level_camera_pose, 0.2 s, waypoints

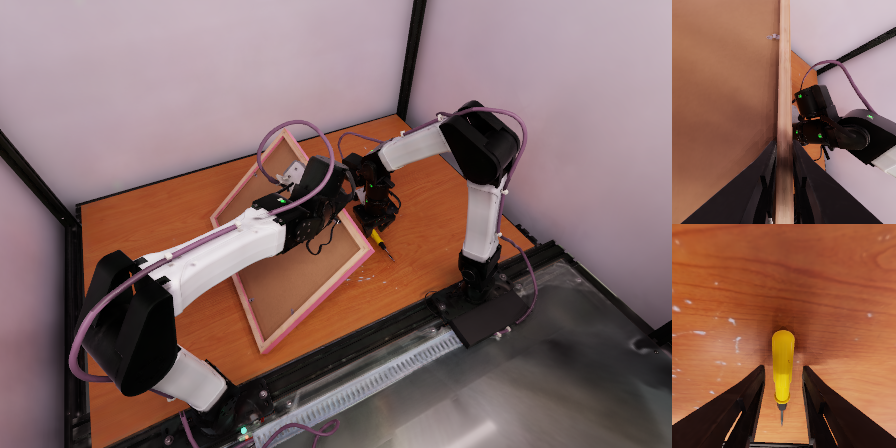R 102 763 629, 2 100 -2, 89 -1 45, 35. L -16 549 541, 16 57 81, 67 -66 34, 15. Camera 782, 0 76 65, 100 0 0
R526691407502600498589499545035 L496637385516557581567434534015

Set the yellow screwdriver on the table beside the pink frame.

R525680410501600498590499544036 L496637385516557580566433535000
